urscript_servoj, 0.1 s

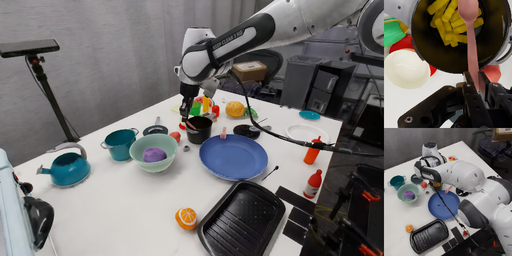R joints 7 50 -5 -70 9 130 -25, 795 68 105, 15 7 -99, -43 90 0, 14. Camera 317 569 496, 56 -63 -53, -76 -65 -2
servoj([0.1281, 0.8761, -0.0841, -1.2190, 0.1600, 2.2661, -0.4433])
rq_move(216)

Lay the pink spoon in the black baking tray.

servoj([0.1209, 0.8863, -0.0749, -1.2124, 0.1612, 2.2756, -0.4540])
rq_move(255)
